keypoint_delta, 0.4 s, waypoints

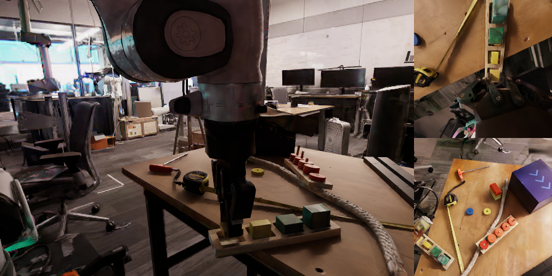R 29 218 369, 0 100 1, 21 1 -98, 26. Camera 258, -1 22 98, 100 3 0

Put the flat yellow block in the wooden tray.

R502501502505500473494500524
